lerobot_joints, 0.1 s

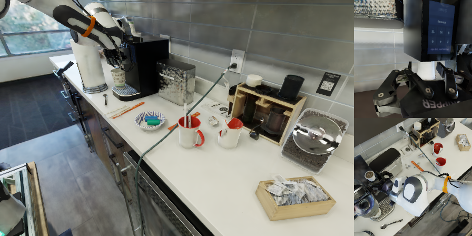R joints 15 17 13 -95 -140 162 138, 735 373 346, 94 28 -18, -28 96 1, 64. Camera 242 -586 515, 53 65 -54, 78 -63 1
{"j1.pos": 15.2, "j2.pos": 17.3, "j3.pos": 12.6, "j4.pos": -95.0, "j5.pos": -139.5, "j6.pos": 162.2, "j7.pos": 137.6, "grip.pos": 73}

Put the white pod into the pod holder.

{"j1.pos": 15.6, "j2.pos": 19.2, "j3.pos": 12.8, "j4.pos": -92.7, "j5.pos": -138.7, "j6.pos": 161.7, "j7.pos": 136.0, "grip.pos": 50}
